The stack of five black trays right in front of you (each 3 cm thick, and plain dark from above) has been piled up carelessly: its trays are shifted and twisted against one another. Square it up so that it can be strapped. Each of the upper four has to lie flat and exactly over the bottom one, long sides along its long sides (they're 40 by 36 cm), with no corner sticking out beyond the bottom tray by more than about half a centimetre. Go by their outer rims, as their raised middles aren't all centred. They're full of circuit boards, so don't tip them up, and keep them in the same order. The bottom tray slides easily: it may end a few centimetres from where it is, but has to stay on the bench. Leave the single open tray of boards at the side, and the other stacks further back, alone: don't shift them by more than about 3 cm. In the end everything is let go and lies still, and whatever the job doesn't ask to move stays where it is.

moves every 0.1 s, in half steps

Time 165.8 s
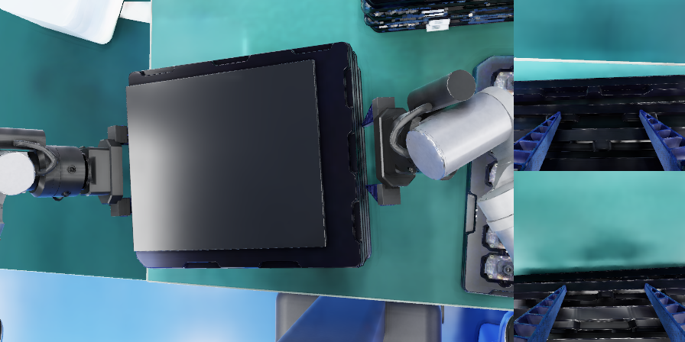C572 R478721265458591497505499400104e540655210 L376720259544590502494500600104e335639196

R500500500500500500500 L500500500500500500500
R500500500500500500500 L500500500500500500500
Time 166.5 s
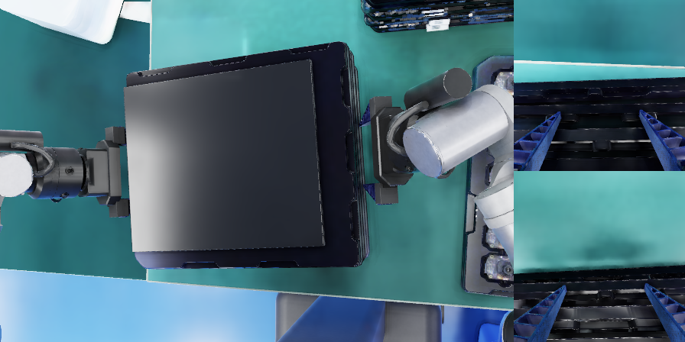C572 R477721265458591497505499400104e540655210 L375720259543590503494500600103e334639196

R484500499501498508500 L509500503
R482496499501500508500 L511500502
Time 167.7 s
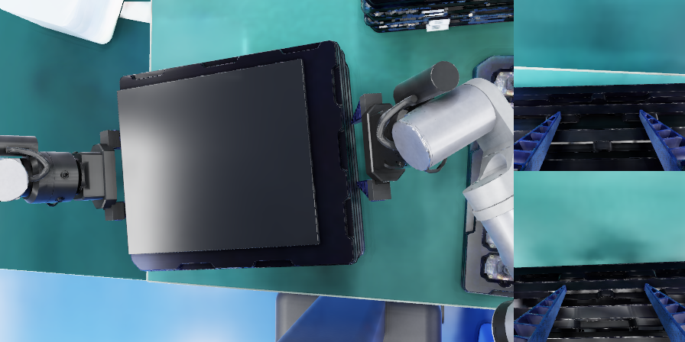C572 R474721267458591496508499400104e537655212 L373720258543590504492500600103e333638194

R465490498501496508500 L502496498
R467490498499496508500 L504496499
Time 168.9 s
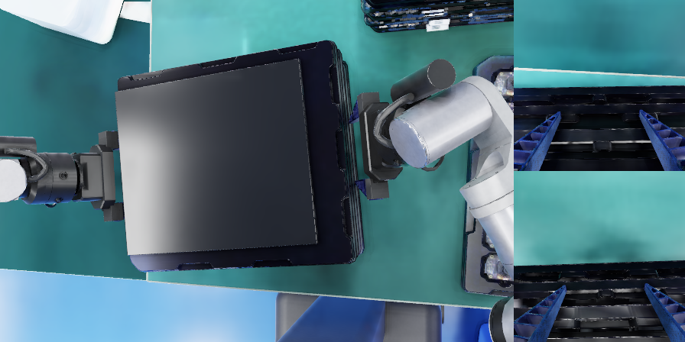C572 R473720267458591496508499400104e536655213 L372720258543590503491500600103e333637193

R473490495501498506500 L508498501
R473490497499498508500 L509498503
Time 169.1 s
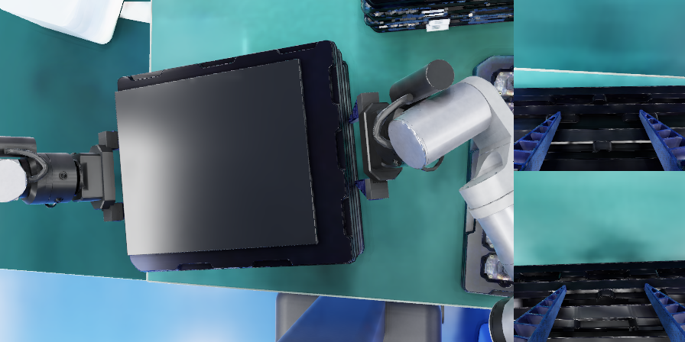C572 R473720267458591496508499400104e536655213 L372720258543590503491500600103e333637193

R473490497499498508500 L509498503
R473490497501498506500 L509498503
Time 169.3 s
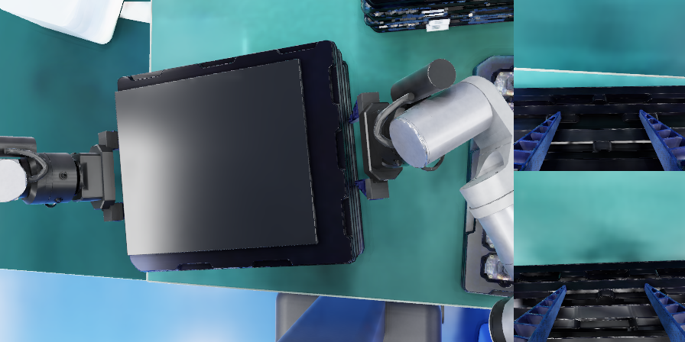C572 R473720267458590496508499400104e536655213 L372720258543590503491500600103e333637193

R473490497501498506500 L509496503
R473490497501498508500 L509496503
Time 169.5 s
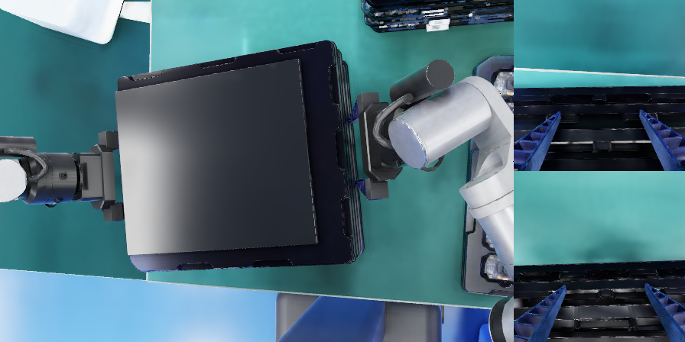C572 R473720267458591496508499400104e536655213 L372720258543590503491500600103e333637193

R473490497499498508500 L509498503
R473490497499498508500 L509498503
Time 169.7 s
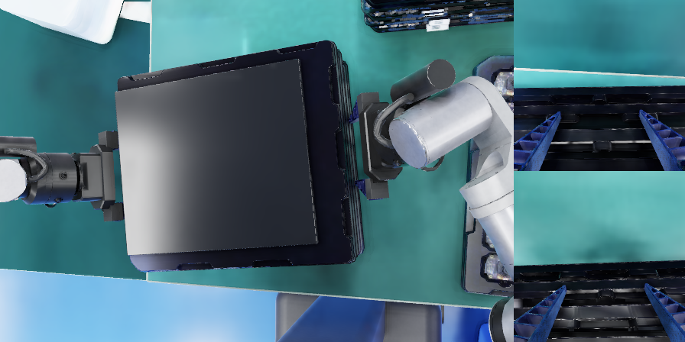C572 R473720267458590496508499400104e536655213 L372720258543590503491500600103e333637193

R473490497501498506500 L509496503
R473490497501498506500 L509496503
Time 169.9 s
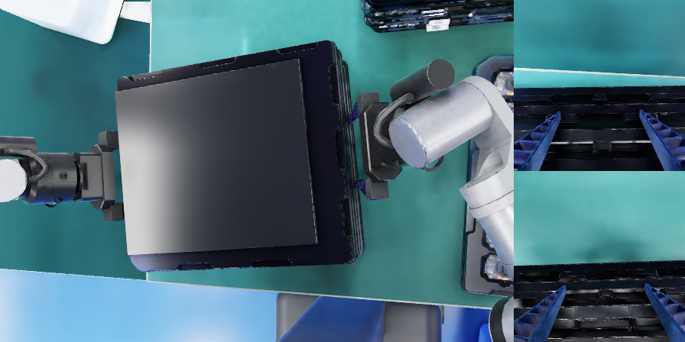C572 R473720267458591496508499400104e536655213 L372720258543590503491500600103e333637193

R473490497501498506500 L509498503
R473490497499498508500 L509498503
R473490497499498508500 L509496503
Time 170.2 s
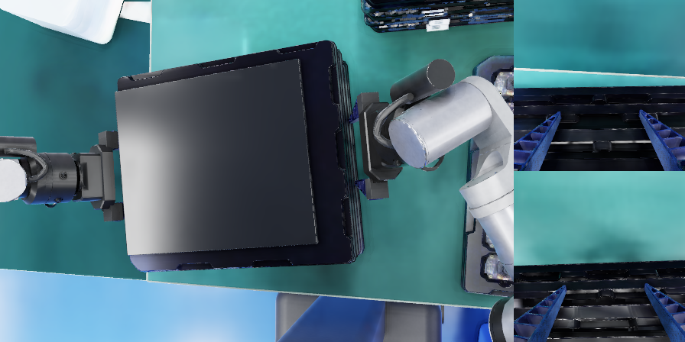C572 R473720267458590496508499400104e536655213 L372720258543590503491500600103e333637193

R473490497501498506500 L509496503
R473490497501498506500 L509498503
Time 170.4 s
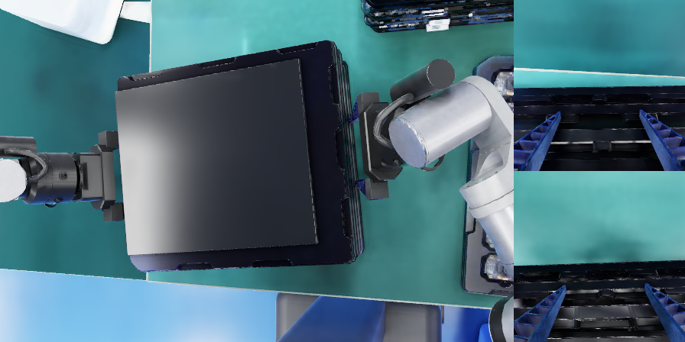C572 R473720267458591496508499400104e536655213 L372720258543590503491500600103e333637193

R473490497501498508500 L509498503
R473490497501498508500 L509496503
R473490497501498508500 L509496503
R479494498499498506500 L502500502
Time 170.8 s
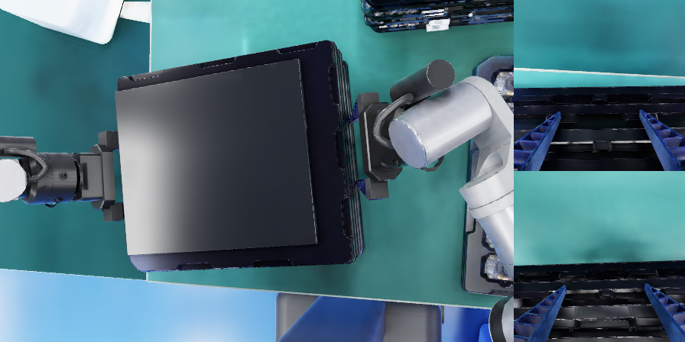C572 R473721267458590496508499400104e536655213 L372720258543590503491500600103e333637193

R487498498499498506500 L496504501
R500500498501498506500 L488506500
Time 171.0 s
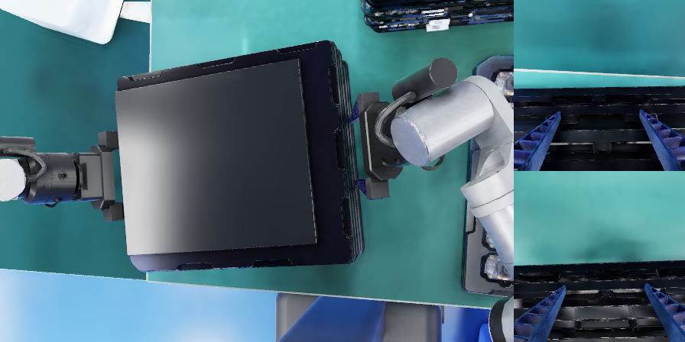C572 R473721267457590496509499400104e537655213 L372720258544590504492500600103e333638193

R512500500 L484506499
R520492500 L473496497
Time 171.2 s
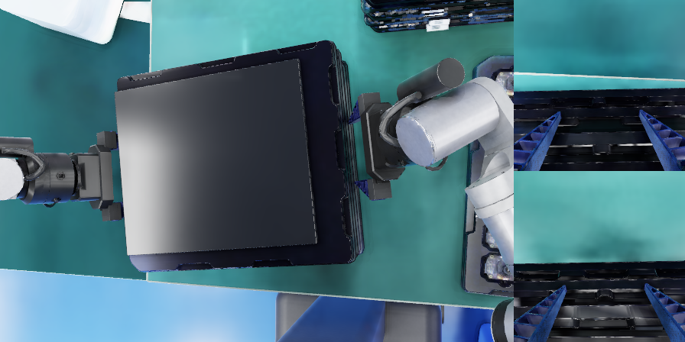C572 R474720267455589495510500400104e537655213 L370720258545589504492500600103e333638193

R527486503 L469486496
R535470504 L457470496
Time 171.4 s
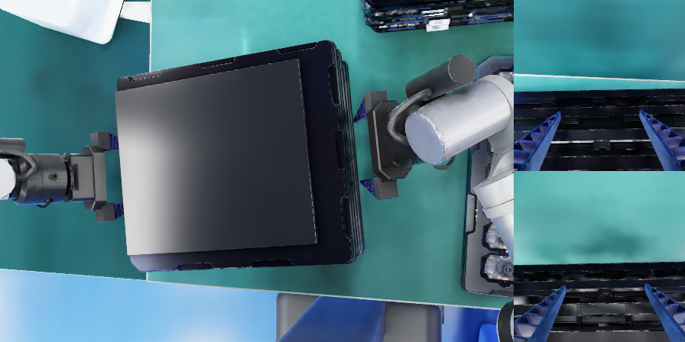C572 R477718267455589495510500400104e539654212 L367718257545589504492500600103e332636193

R539456503 L451458497
R544438506 L447440497
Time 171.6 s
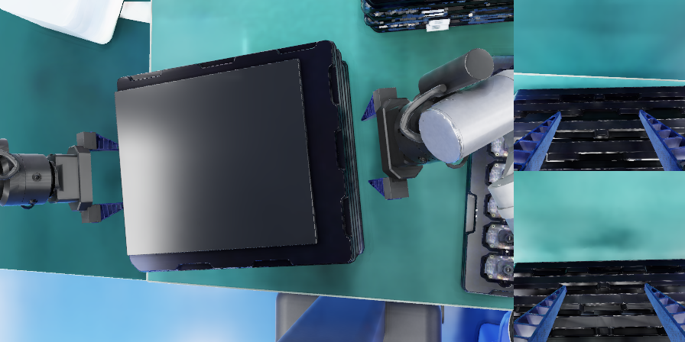C572 R481713267455589495510499400104e542652212 L363713257545589504492500600103e330632192

R544424506 L450426495
R538424509 L459428497
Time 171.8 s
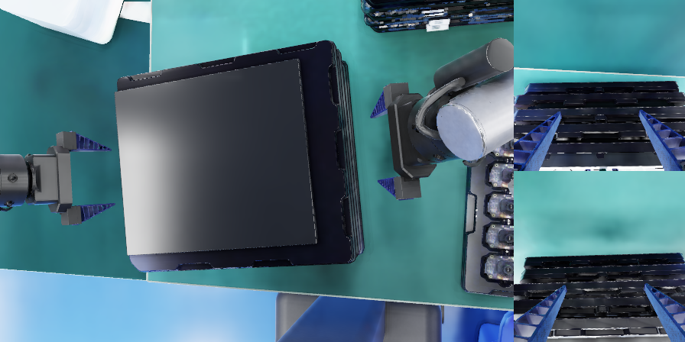C572 R484707267455589495510499400104e545649212 L359707256545589504491500600103e329629191

R530432509 L467438498
R521450506 L473454497
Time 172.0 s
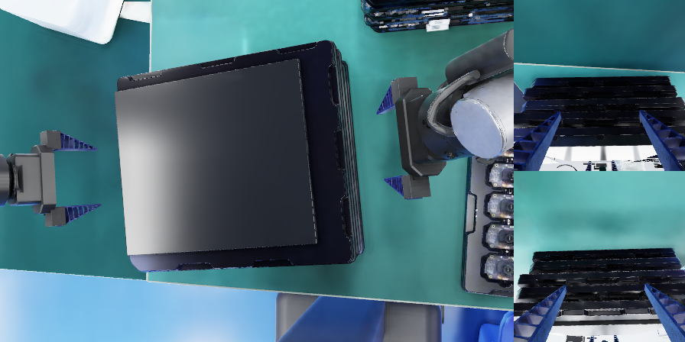C572 R488699268455589495510499400104e547646213 L356699256545589504491500600103e328624191

R518462507 L479466498
R511480502 L487484498
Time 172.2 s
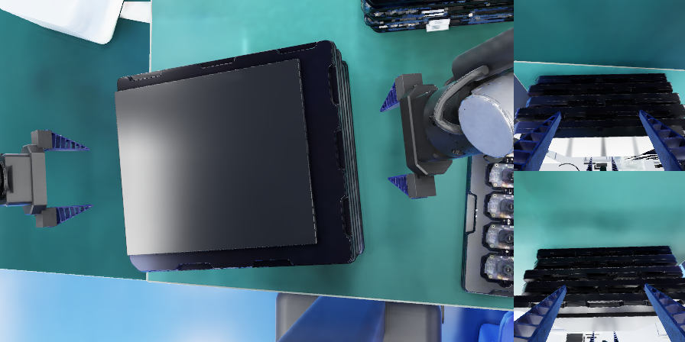C572 R489696268455589495510499400104e548645213 L354696256545589504492500600103e327622190

R505492503 L492496499
L493500497
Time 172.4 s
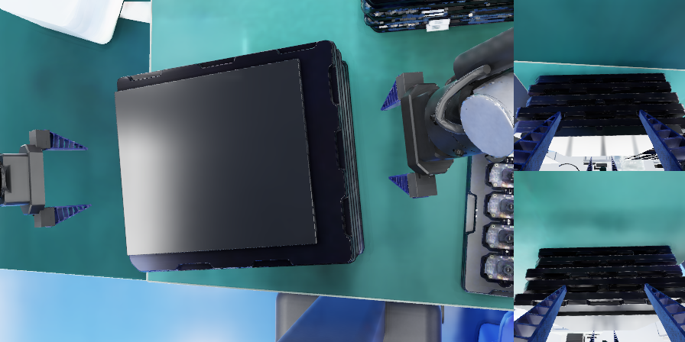C572 R489696268455589496510500400104e548644213 L354695256544590504491500600103e327622190

L493500497
L494500499
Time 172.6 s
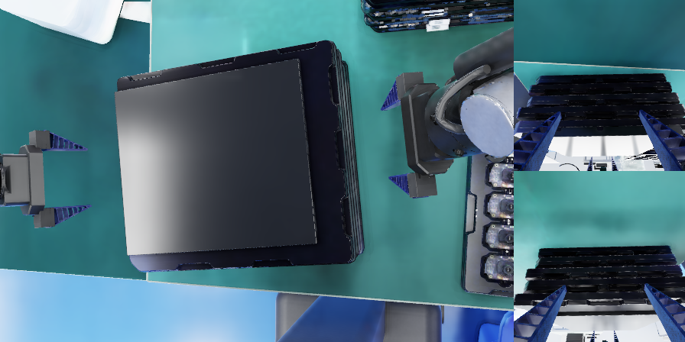C572 R489696268455589496510500400104e548644213 L354695256544590504491500600103e327622190

hold
hold
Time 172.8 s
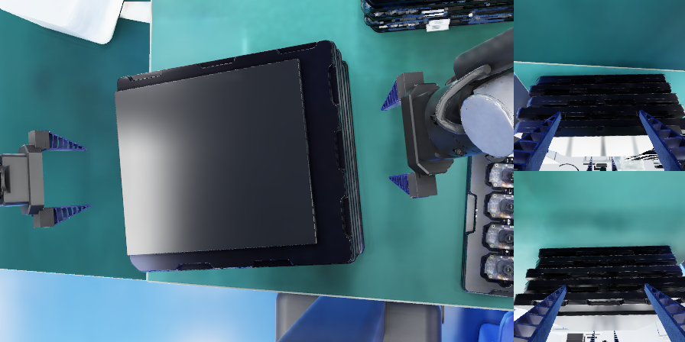C572 R489696268455589496510500400104e548644213 L353695256544590504491500600103e327622190

hold
hold
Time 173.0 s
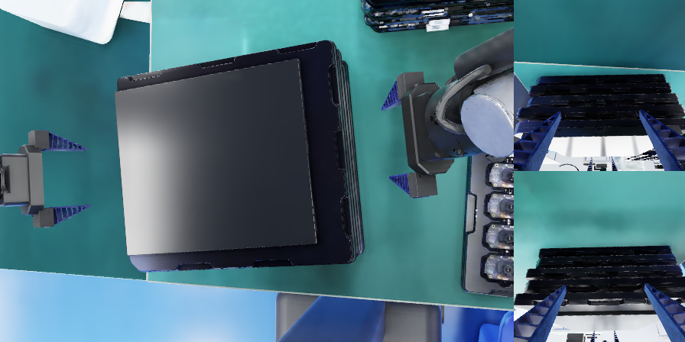C572 R489695268455589496510500400104e548644213 L353695256544590504491500600103e327622190

hold
hold
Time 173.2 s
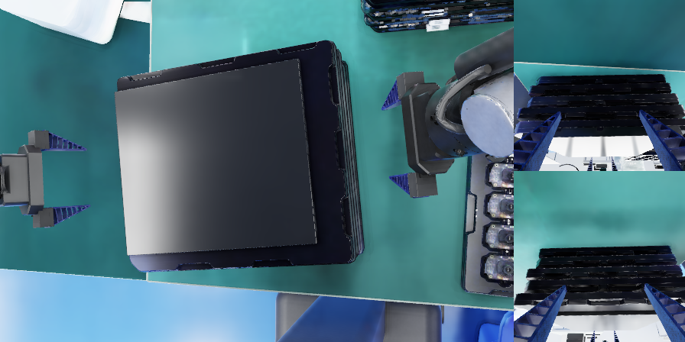C572 R489695268455589496510500400104e548644213 L353695256544590504491500600103e327622190

hold
hold
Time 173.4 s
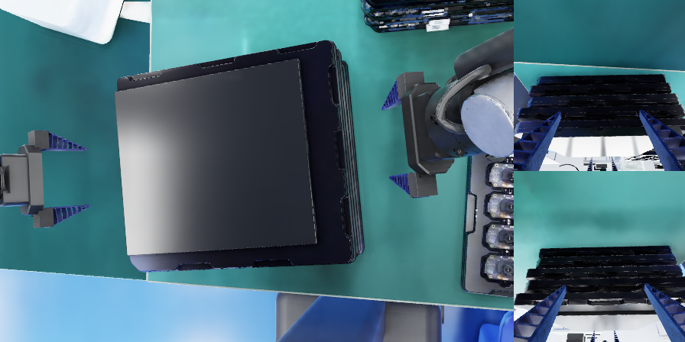C572 R489695268455589496510500400104e548644213 L353695256544590504491500600103e327622190

hold
hold
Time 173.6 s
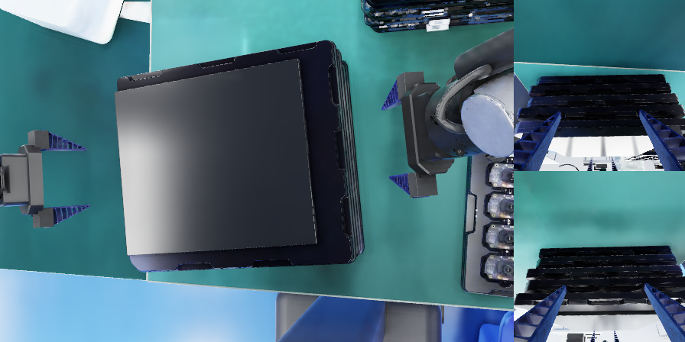C572 R489695268455589496510500400104e548644213 L353695256544590504491500600103e327622190

hold
hold
